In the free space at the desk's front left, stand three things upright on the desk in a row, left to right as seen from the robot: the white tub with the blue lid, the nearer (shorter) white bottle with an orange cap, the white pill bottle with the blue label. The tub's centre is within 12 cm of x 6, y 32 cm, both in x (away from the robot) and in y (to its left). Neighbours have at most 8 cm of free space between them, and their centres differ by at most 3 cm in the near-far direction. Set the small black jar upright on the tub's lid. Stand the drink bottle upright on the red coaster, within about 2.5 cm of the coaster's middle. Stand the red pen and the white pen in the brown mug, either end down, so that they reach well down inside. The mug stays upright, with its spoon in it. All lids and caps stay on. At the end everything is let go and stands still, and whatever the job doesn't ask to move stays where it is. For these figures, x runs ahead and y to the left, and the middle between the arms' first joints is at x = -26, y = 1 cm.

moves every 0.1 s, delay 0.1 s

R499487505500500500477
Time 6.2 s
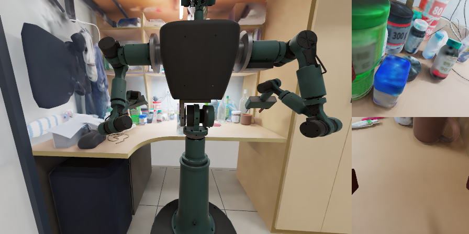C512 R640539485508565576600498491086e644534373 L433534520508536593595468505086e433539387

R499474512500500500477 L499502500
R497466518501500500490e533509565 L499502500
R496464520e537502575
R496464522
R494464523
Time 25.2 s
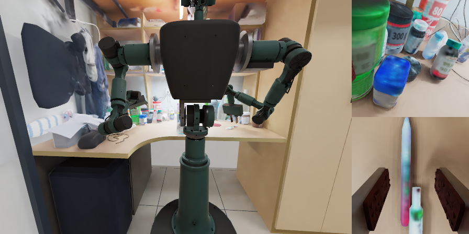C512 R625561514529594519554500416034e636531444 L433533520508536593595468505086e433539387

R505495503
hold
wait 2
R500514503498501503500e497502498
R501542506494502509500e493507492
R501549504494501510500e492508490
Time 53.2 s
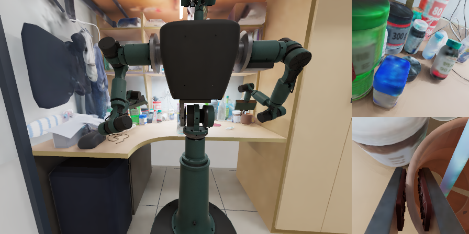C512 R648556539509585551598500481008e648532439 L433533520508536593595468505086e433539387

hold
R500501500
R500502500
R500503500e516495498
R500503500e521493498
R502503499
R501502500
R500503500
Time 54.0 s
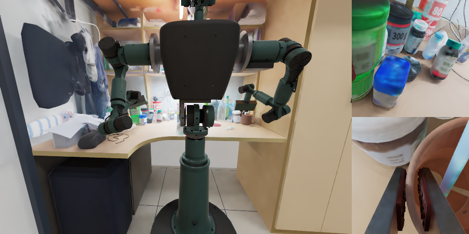C512 R648557539510585551598500481008e653531438 L433533520508536593595468505086e433539387

R501503500e513494499
R500503499e516493499
R502502499
R500500500
R500500500
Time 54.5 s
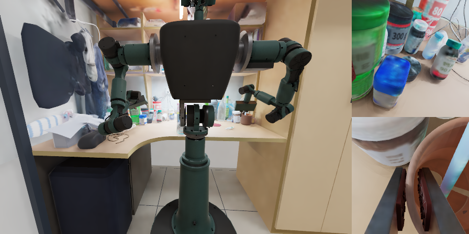C512 R648558539510585552598500482008e656529437 L433533520508536593595468505086e433539387

hold
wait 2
R500500500500500500514
R500500500500500500514
R500500500500500500507
hold
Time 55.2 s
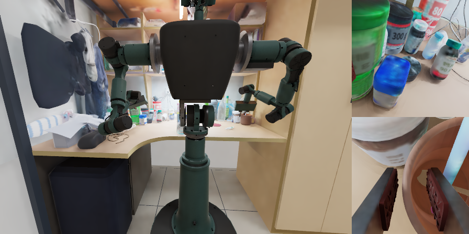C512 R648558539510585552598500482021e656529437 L433533520508536593595468505086e433539387

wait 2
R499485494
R498470489
R495473490
R493480491
R490485490497507502512e498494513
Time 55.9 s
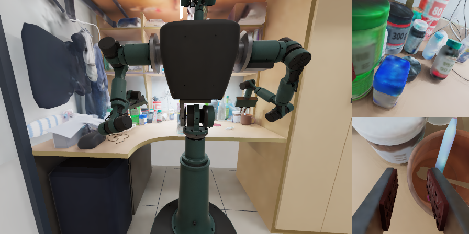C512 R647548535510585552598500482021e657528439 L433533520508536593595468505086e433539387

R488486490494515504512e489492523
R493492496496509502500
R498497500
hold
hold
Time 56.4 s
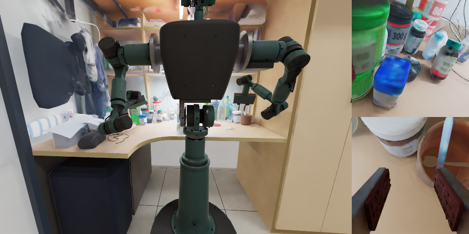C512 R643543533513588546595502469034e653526445 L433533520508536593595468505086e433539387

hold
R497503498e498501499
R490511492498504499500e492505497
R481522484496508498500e483510495
R472529477496511497500e475514491
R465531470497513496500e469516487
R459529465498514496500e465517484
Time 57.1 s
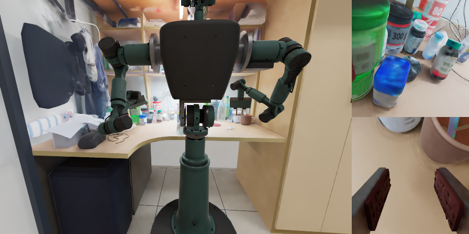C512 R635553525523589540590497456034e646530442 L433533520508536593595468505086e433539387

R457524463500515497500e462516482
R454518462502514497500e461514480
R455511463504514498500e462511479
R458505465506513499500e465509479
R465501470506511500500e471506481
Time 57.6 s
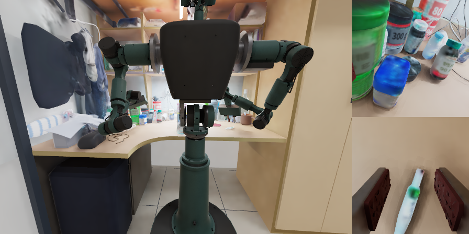C512 R610563503539585535572496431034e626538432 L433533520508536593595468505086e433539387

R473499477505508500500e478503486
R484498487503505500500e487502492
R494499495e494501497
hold
hold
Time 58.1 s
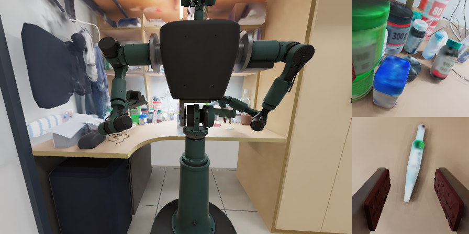C512 R602562497541584536566500425034e618539427 L433533520508536593595468505086e433539387

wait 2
R501504501501502499500e498500499
R504512503503508495500e494500497
R507520505506512490500e489500495
R508523506508512487500e487500494
R507520504508510488500e488500494
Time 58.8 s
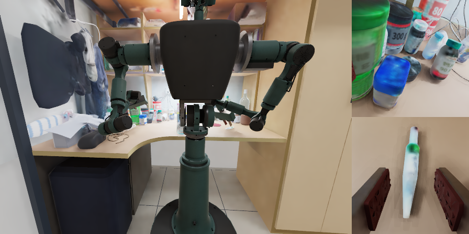C512 R605568498554576535555499416034e615539425 L433533520508536593595468505086e433539387

R504512502506506492500e492500496
R501505501503502496500e497500498
hold
hold
hold
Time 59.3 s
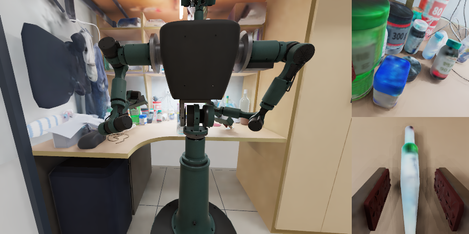C512 R607572499564568536548500412034e612539424 L433533520508536593595468505086e433539387

hold
R500501500
R500502500
R501502499499499500500
R501503499
R500503500
hold
R500502500
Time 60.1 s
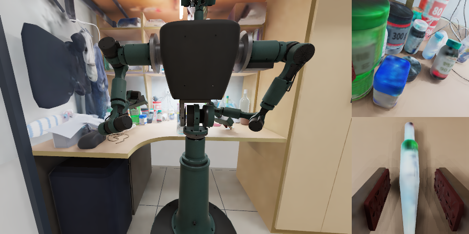C512 R607573499564568536549500413034e613539424 L433533520508536593595468505086e433539387

R500503500
R500502500
R500502500
R500503500
R500503500
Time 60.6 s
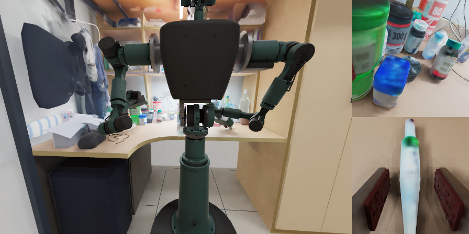C512 R606574499564568536549500413034e613539423 L433533520508536593595468505086e433539387

R500500500
R500500500
R500500500
R499499499
R499499499
hold
R500499500
hold
R500499500500500500467
R500500500500500500467
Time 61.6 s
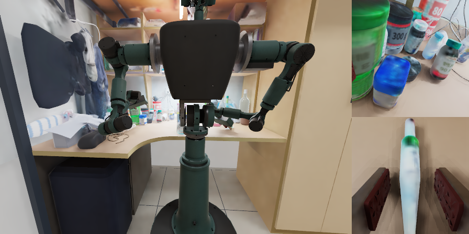C512 R606574499564568536549500413026e613539423 L433533520508536593595468505086e433539387

R500500500500500500481
R500500500500500500487
R500500500500500500487
R500500500500500500487
R503488505
R505477510
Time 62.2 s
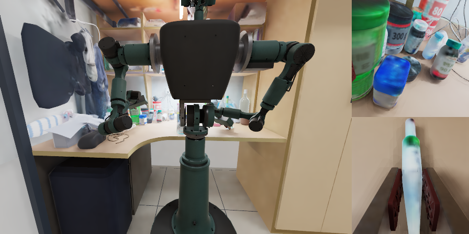C512 R607573499564568536549499413015e613538425 L433533520508536593595468505086e433539387

R508472517
R510470523
R511471526504507503490
R512473526507513507490
R512474527508515508490
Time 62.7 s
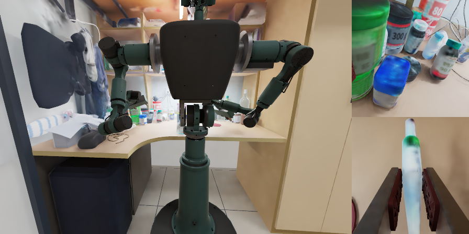C512 R612557511564570533541506409015e612535436 L433533520508536593595468505086e433539387

R512475528508515508490
R507486517504509505490
R501496504
hold
hold
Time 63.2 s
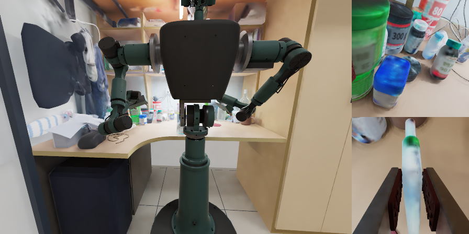C512 R615551519563572529527515405015e610530444 L433533520508536593595468505086e433539387

hold
R502500501501501501490e501500500
R507496504504506504490e501499502
R512492509509512508490e501497506
R517488513513517511490e502496509
R523485515516522514490e502494512
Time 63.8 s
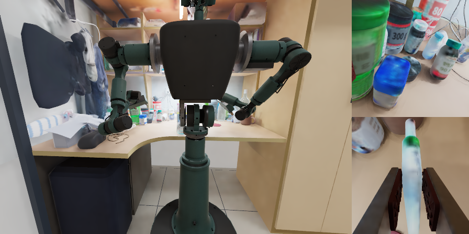C512 R620549520561575527512525404015e610530446 L433533520508536593595468505086e433539387

R527483516518527517490e502493514
R530482517520530519490e502491515
R532482517521533521490e501491516
R533483515521535522490e501490516
R532484513521536523490e501489516
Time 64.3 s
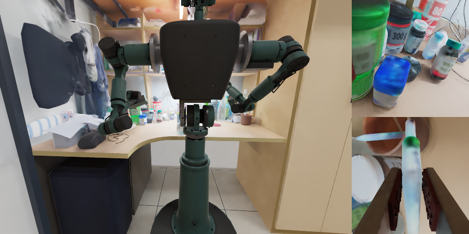C512 R637540530545585526442550436014e611525454 L433533520508536593595468505086e433539387

R531486511520537523490e500489516
R528490508518536523490e499489515
R526492507517534523490e498489514
R522495505514532521490e498489513
R518497504511529520490e498489512
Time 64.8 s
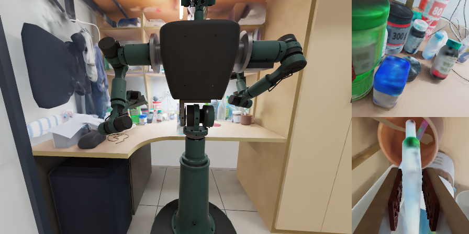C512 R651535534526591531404526505014e611519462 L433533520508536593595468505086e433539387

R514498503510525518490e498490510
R511499502508520514490e497493507
R508500502505515510490e498494506
R503500501502508506490e499496504
R501500500501502502490e500498502
